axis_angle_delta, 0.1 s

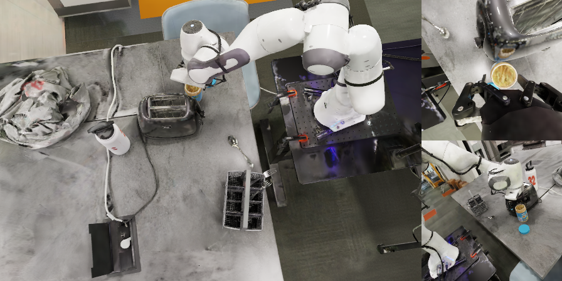R 567 -189 115, 6 18 -98, 89 -46 -3, 88. Camera 602 407 1423, -5 -26 -97, -98 17 0

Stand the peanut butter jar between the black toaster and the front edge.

position: 0.6 0.0 -1.8; rotation: 0.08 -0.97 0.25 2.1; gripper: 8.8
